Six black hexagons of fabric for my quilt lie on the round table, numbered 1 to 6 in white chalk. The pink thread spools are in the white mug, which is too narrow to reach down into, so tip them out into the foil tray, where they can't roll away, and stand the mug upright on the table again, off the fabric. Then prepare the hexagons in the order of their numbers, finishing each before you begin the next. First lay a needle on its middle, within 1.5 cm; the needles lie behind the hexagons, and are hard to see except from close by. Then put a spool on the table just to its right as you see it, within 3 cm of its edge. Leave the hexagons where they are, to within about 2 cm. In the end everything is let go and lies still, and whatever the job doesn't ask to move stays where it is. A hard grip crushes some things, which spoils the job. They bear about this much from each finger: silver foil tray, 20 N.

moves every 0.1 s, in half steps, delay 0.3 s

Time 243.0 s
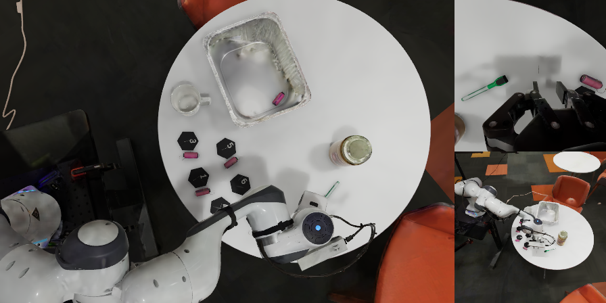C585 R555790219505600493410501457037e441682207

R498532499505494508500
R498532499503494507500
R498526499504496505500
R497522498504496505500
R497516498504496505500
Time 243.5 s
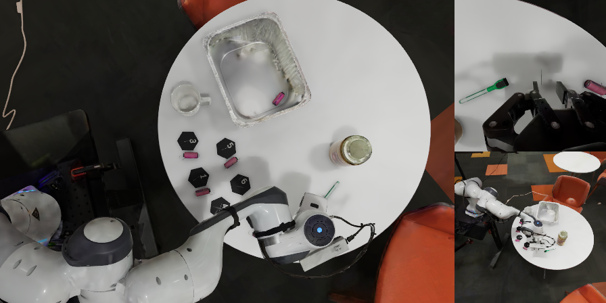C585 R555793219504600493410501456037e441686208

R498512496504496505500
R498512496504496505500
R497512498504496505500
R496512500504498505500
R496510502504498505500
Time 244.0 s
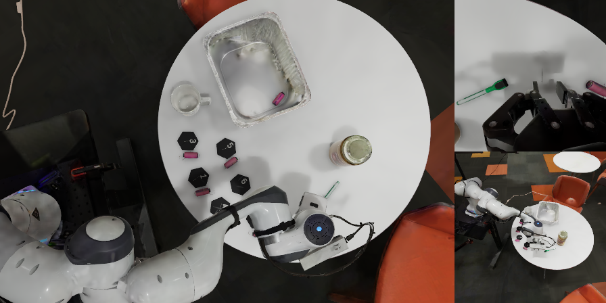C585 R556794219504600493411500455037e441688209

R499504502
R501500503
R501498503
R500496504
R498498503
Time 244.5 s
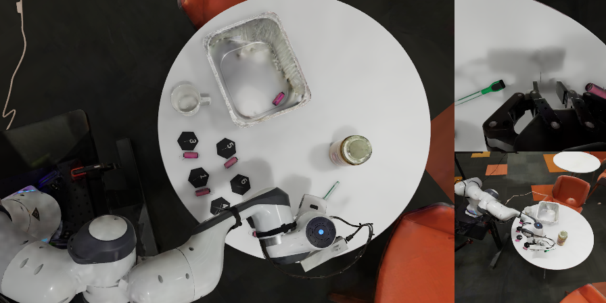C585 R555796218502600494411499454037e441690209

hold
hold
hold
hold
R501504498499500497500
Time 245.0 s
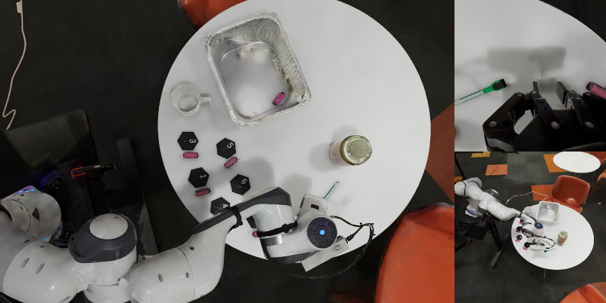C585 R555796219502600495411499454037e442691210

R507508497
R509512496
R514518497499500494500
R517520496500500493500
R521522497498498492500
R521520497499498490500
R521520497498498492500
R519522496498500492500
R518524495498500492500
R518522495498500492500
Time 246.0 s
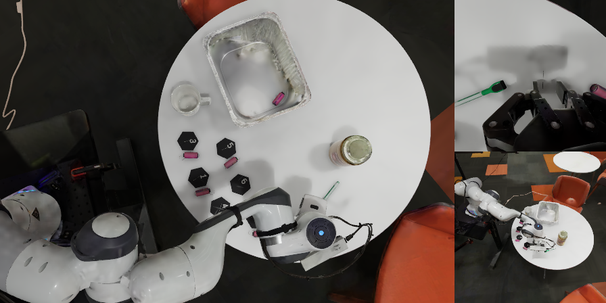C585 R556799219502600496411500454037e442694210

R518522495497500493500
R518522495497498493500
R518520495495498492500
R515518495497500493500
R515516495497500493500
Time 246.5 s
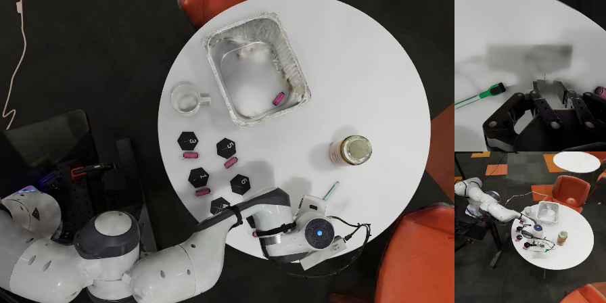C585 R556801219503600496411501454037e442696211

R516516494497500493500
R516516494497500493500
R515516495497500493500
R515516495497498493500
R512518496497498493500
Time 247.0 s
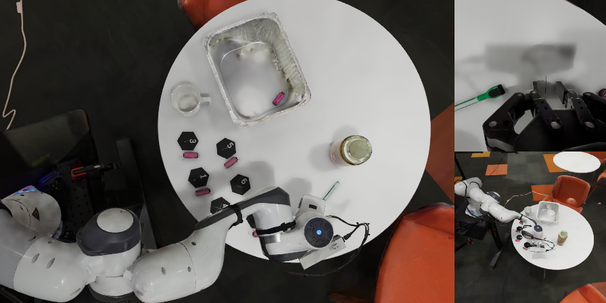C585 R556804219503600496411501454037e442698212

R510520495497500493500e500512514
R510524495497500493500
R500500500500500500500
hold
hold
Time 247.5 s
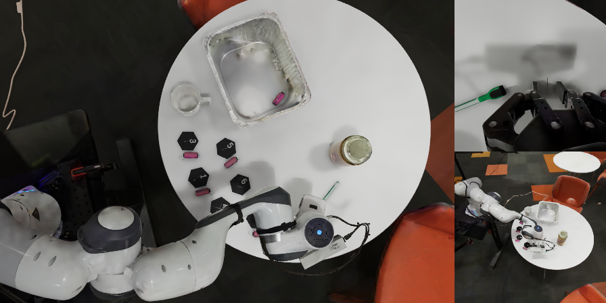C585 R557804219503600496411501454037e442699213

R500500496
R500502496
R500504496
R500504496498500499463
R500504496498500499463
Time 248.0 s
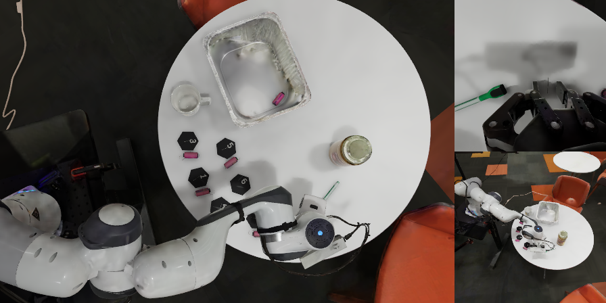C585 R557804220503600497411501454037e442699214

R500504496498500499466
R501506498500500500476
R500506500500500500485
R501506503501500498494
R502506501
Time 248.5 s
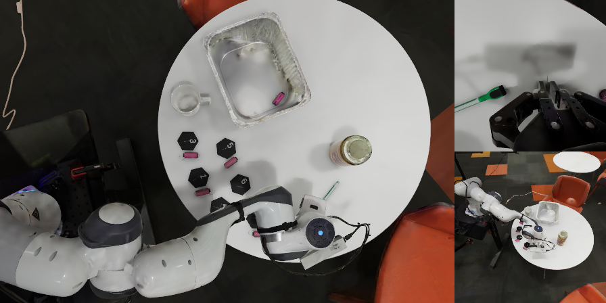C585 R557804219502600496411500454011e442699214

R502506501
R502506501
R502506501
R502506501
R501506503
R499506502
R499506502
R497506501
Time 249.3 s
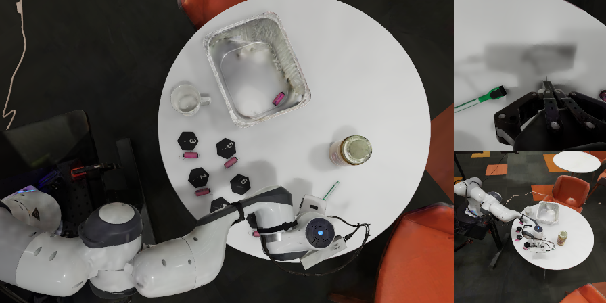C585 R557804219503600496411501454001e442699214

R497506501
R497506501
R497506501
R497506501
R497506501
R497506501
R497488501
R497472501
R487438506
R476404511
R452398524498498503500
R427406536497496505500
R408424543497496505500
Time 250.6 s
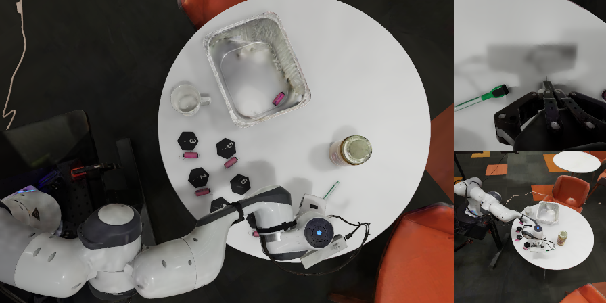C585 R558802220504600497412503453001e442697213

R394448547495494504500
R387460547495494504500
R387466547493494503500
R387466547493494503500
R392464547494494501500
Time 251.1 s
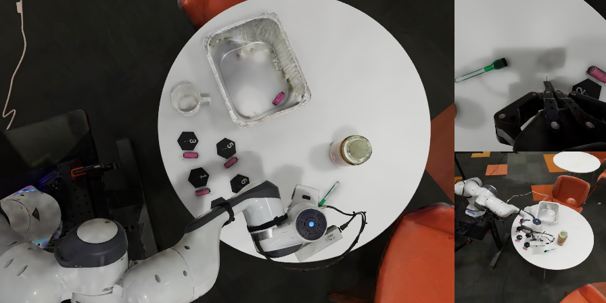C585 R549793228504600499414503450001e440679207

R394462547493494500500
R397460546493494500500
R400460545493494500500
R402460546494494498500
R409474542492494497500
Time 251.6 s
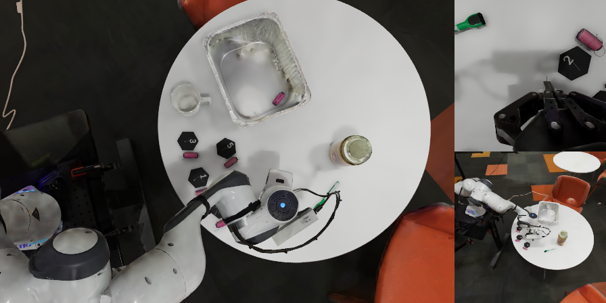C585 R530794239502600499417501445001e436665204

R418486535492496497500
R432494528493496496500
R454490516493498496500
R476496504493500496500
R493498493492500495500
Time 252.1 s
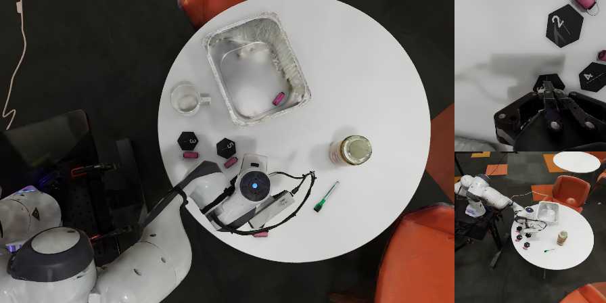C585 R516795248501600498419500441001e433658205

R501500491492500495500
R506502494493500493500
R509504501494502494500
R511502502494502494500
R512504503496502495500
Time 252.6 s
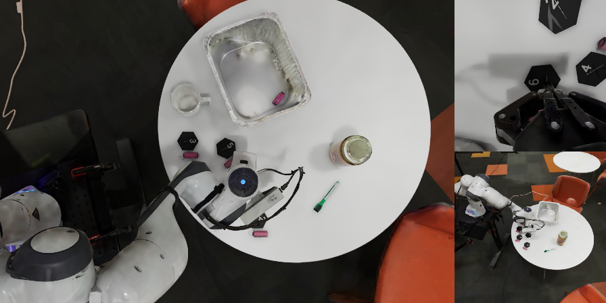C585 R510799249500600498420499440001e433658205

R514504504496500495500
R515506502494500494500
R517502504494500494500
R518496505494502494500
R521490504494502494500
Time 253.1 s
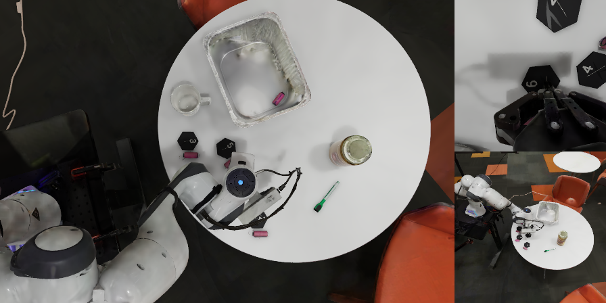C585 R509801249500600498420499440001e434659205

R521490504494502494500
R521490504494502494500
R521490504496502495500
R518490505
R513494501
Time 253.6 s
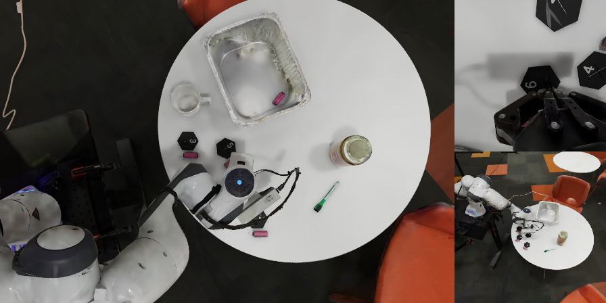C585 R509803249501600497420499440001e434659206

R506496499
hold
R498500496
R498500496
R498500496
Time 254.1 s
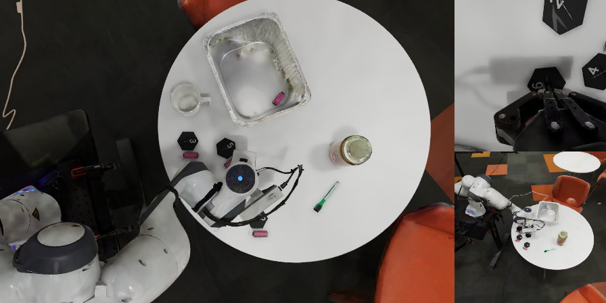C585 R512801250504600496419501441001e434659207

R497500498
hold
hold
hold
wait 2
R499500502500498500516
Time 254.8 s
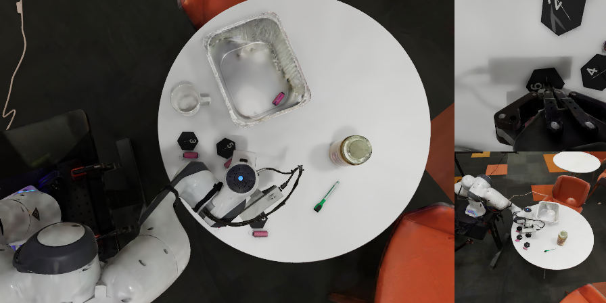C585 R512801249503600496419500441001e434659207

R499500502500498500516
R499500502500498500513
hold
hold
hold
hold
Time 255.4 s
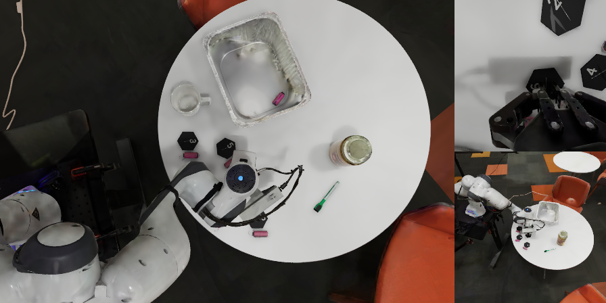C585 R512801249503600496419500441016e434659207

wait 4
R500480500
R500460500
R504422512497500498540
R508388521495500497540
R515376555488498490540
R516378583484496485540
R510400592482498484534
R507422590480500483525
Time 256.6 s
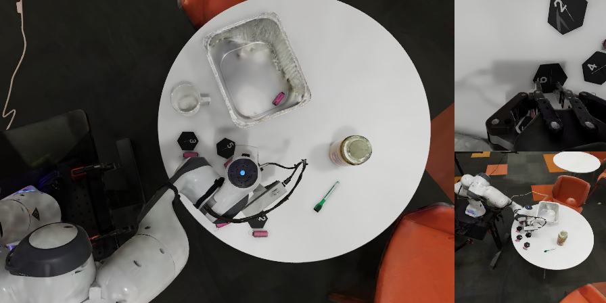C585 R514793253505600495420501440032e433656208

R512436579483502482517
R515454547486502484508
R522456543486504484500
R527456543485504483500
R531450555485504483500
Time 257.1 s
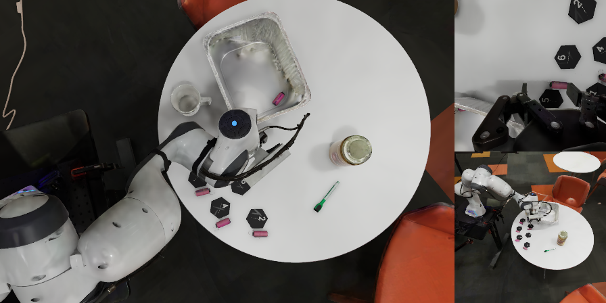C585 R517778273514598488423503436071e431648220

R526456548486502484500
R528454553486502484500
R530454557486502481500
R533452564484502480500
R528462553487504482500
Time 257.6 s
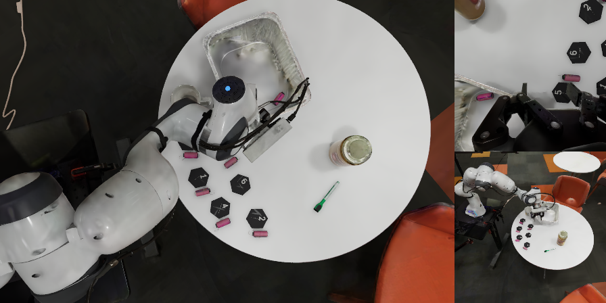C585 R521771284521596482425504434071e431647228

R528470560487502482500
R534478566489502481500
R537482576487502480500
R532492565491502485500
R533506571491502485500
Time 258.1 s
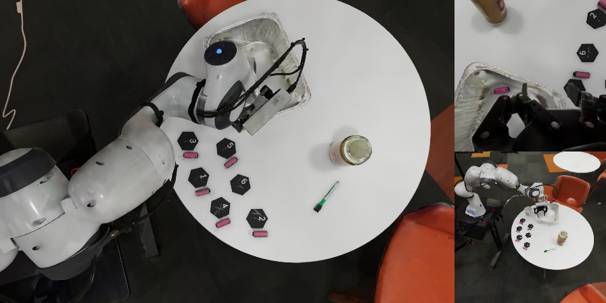C585 R524764296531592475426506432071e430648238

R537516576489502484500
R542522583489502481500
R536522570491502485500
R533542564493502486500
R532560554494502487500
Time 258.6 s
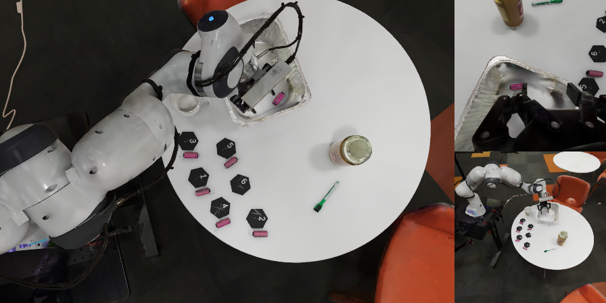C585 R528763311540586468429507430071e430655250

R533574552494504487500
R530566543496504488500
R526564538498504489500
R524556529499504490500
R523550524498504492500
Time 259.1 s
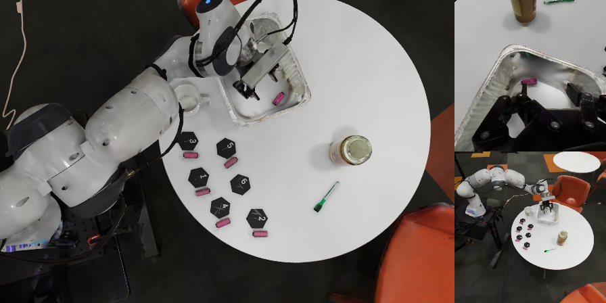C585 R531771320545582465430508429071e431665260

R520544520498502492500
R518536521500502493500
R514528519500502493500
R514520516500502493500
R512516515500502493500
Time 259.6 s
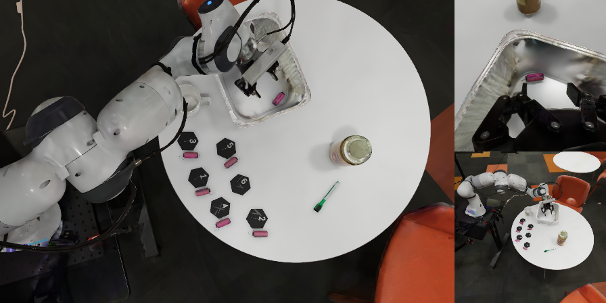C585 R533781324547580463430508429071e432677265

R512516515500502493500
R510518514500502493500
R510518514500502493500
R509514513499502494500
R510508511499502494500
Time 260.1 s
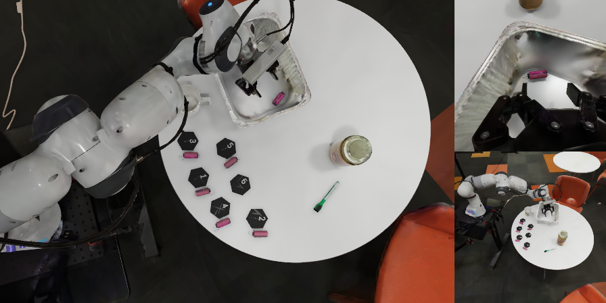C585 R534786325548579463430509429071e431683268

R508502510
R509500508
R507498507
R507498507
R503500507
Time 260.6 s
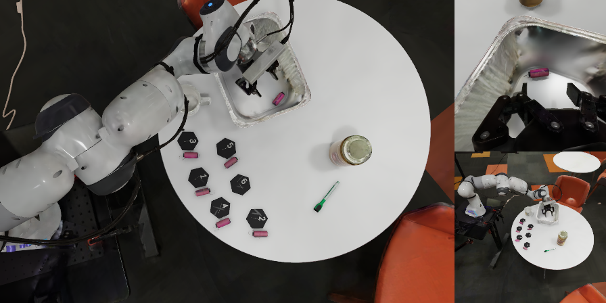C585 R534788326548579462430509429071e431686269

R501500506
hold
hold
hold
hold
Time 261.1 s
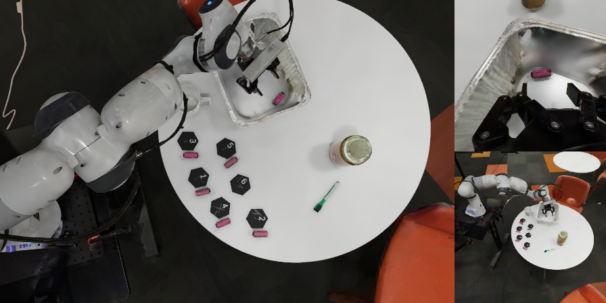C585 R535788327550578462431510429071e430687270

hold
hold
hold
R501506498
R503510495502498501500
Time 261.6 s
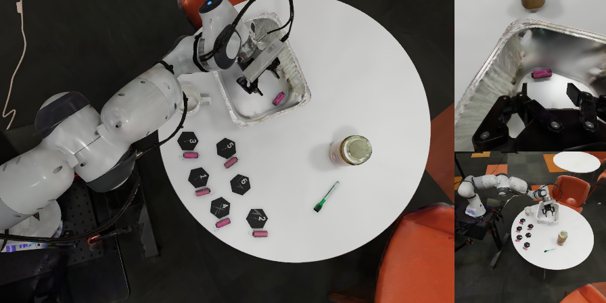C585 R535788327550577461430510429071e430687270

R507514493
R510518492
R512520493503496499500
R515518495504494500500
R517518496504494500500
R518518497504494500500
R518518497503494499500
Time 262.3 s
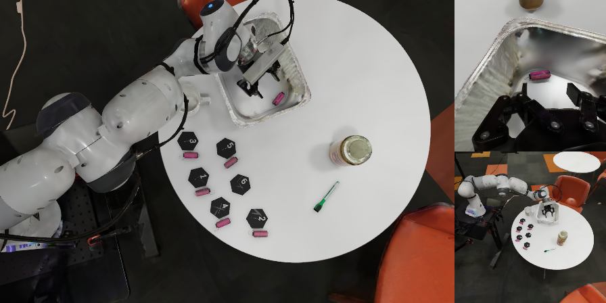C585 R536790325550577461430509429071e430688270

R520518498503492499500
R520518498503492499500
R520518498503490499500
R520516498502490501500
R523516498502492501500
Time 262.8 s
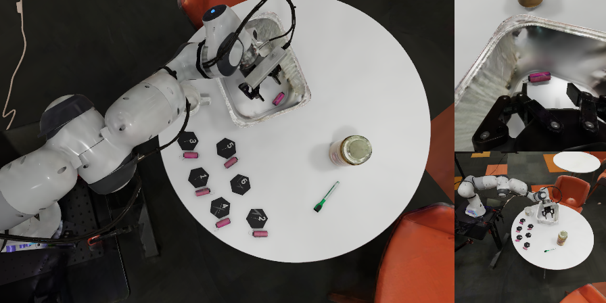C585 R537793323550578461430510430071e431690269

R523516498502492501500
R523518498502490501500
R522518500502490501500
R522518500500490500500
R522518500500490500500
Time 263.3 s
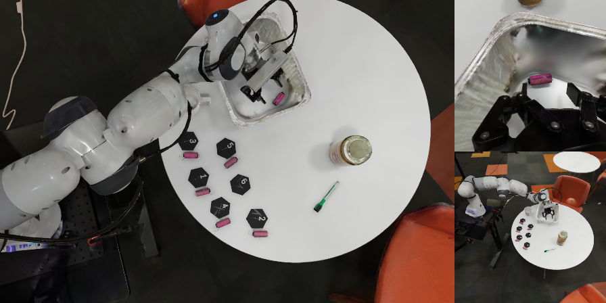C585 R539795322550578462429511430071e431693269

R523518501500490500500
R521516501500490500500
R522516502500490500500
R522516502500490500500
R519512503500490500500
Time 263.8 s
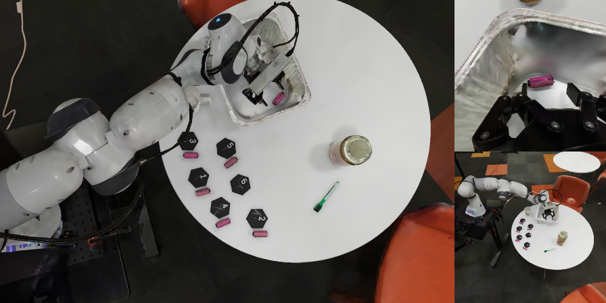C585 R540798321550578462429511430071e431697269

R518510505500490500500
R515506507500490500500
R512504508500492500500
R511502509500492500500
R509502508500492500500
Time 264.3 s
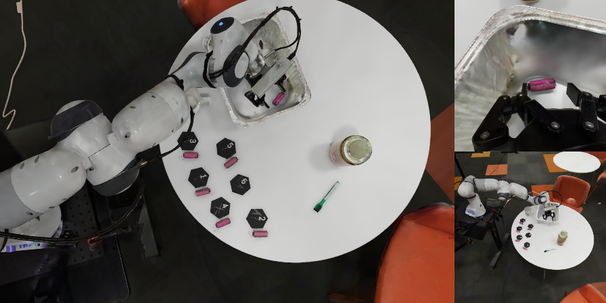C585 R542800320550578462430511430071e430700269

R509502508499490502500
R507502507499490502500
R507502507500492500500
R504502505
R503500502
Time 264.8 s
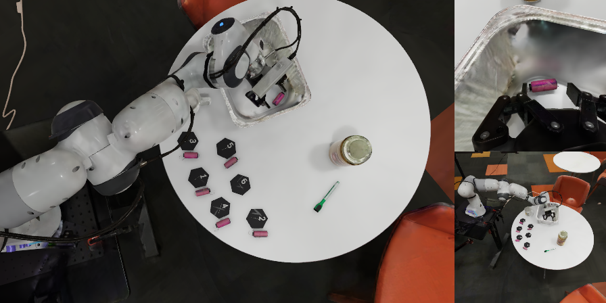C585 R543800320550578463430511429071e430701269

hold
hold
hold
R501500498500500500460
R499500497500502500460
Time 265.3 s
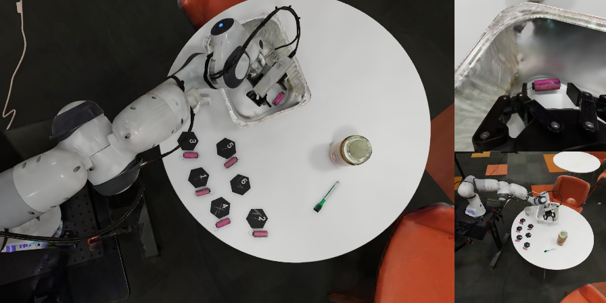C585 R543801321552578464433511427071e430701269

R499500497500502500460
R499500497500502500460
R499500497500502500460
R498502499500500500460
R498502499500500500460
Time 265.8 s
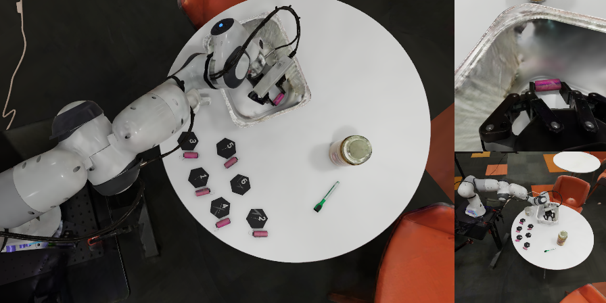C585 R543800321552578464433511427047e430701269

R497500501500500500460
R497500501
R497500501
R497500501
R497500501
R497500501
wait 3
R488486507
R480472513
R464438520501502503490
R453406522
R454368501502502504490
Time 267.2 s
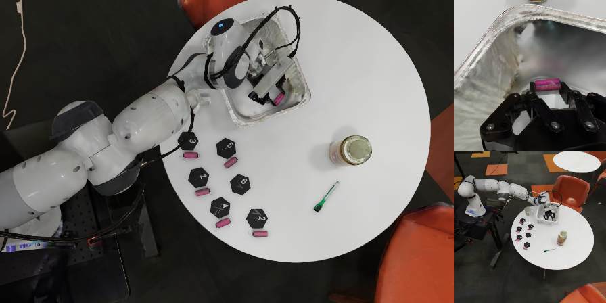C585 R543800321552578464433511426047e430699268

R455346474501504506490
R459338438502506511490
R463382431500506512490
R459390419501506513490
R453420411502506515490
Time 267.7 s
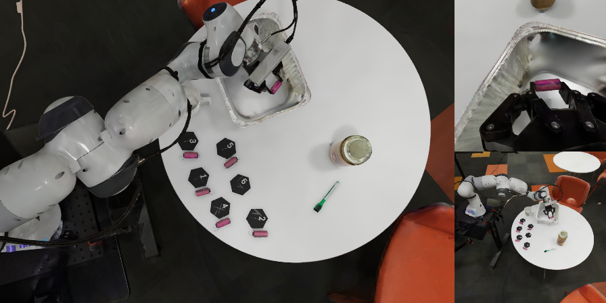C585 R539784327552579468434513426047e432684266

R450434404504504519490
R451442398506502520490
R460458422506500516490
R461472420506500516490
R460486418508498517490
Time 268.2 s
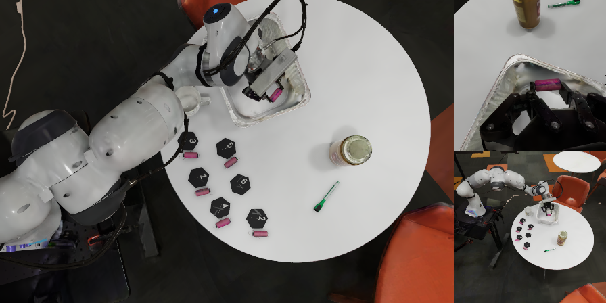C585 R536766313545584469430511429047e433662254

R458492409511498519490
R466490426509498515490
R468492423509500515490
R467496422510500518490
R464500415511500519490
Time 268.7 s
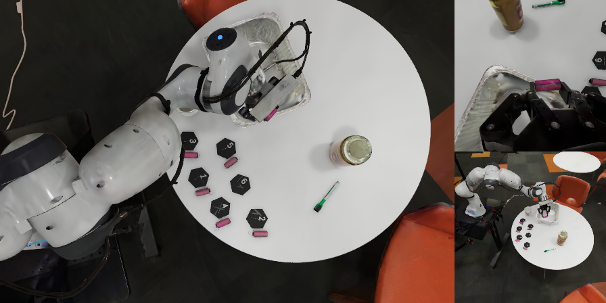C585 R532765298537589474429509430047e432652242

R472496432509498515490e482462458
R474500429510498514490
R471506427510498514490
R470512417509500515490
R478506431507500512490
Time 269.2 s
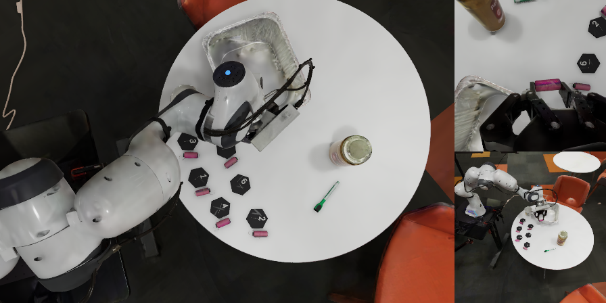C585 R528768285528594479428507431047e431648231

R479508429509500513490
R477510428510498514490
R474514422512498515490
R480506438511498512490
R480508435511500512490
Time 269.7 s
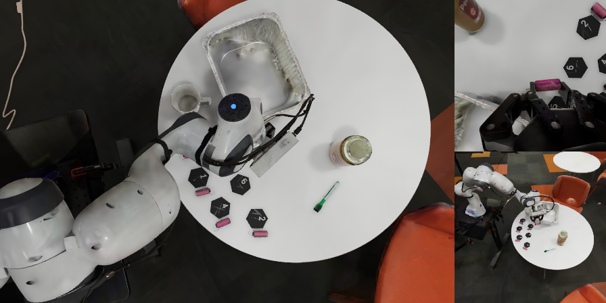C585 R524773273522596483426504432047e430646224

R481510433512500515490
R478516427514500516490
R486512444511498512490
R485518441512498510490
R484524440513500513490
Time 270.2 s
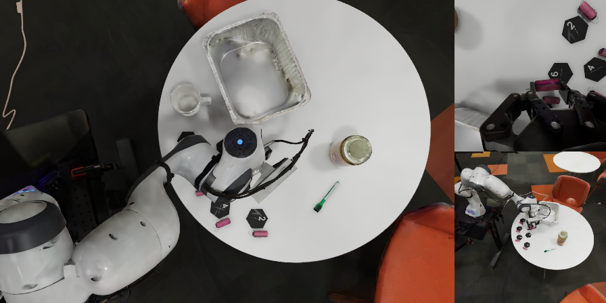C585 R520777259513598488426502433047e429646215

R482530432516500515490
R490522449514500511490
R493538455514500511490
R494548465512498510490
R495556471511498509490
